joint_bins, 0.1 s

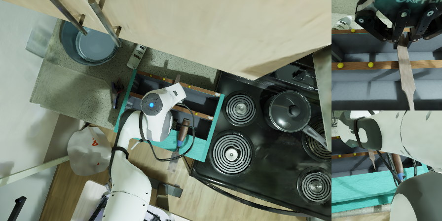R joints 6 26 -3 -102 -12 140 9, 713 23 160, 25 -13 -96, 5 -99 15, 22. Camera 597 6 1172, 4 2 -100, 35 -94 0

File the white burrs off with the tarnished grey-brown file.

125 128 127 134 130 122 122 0
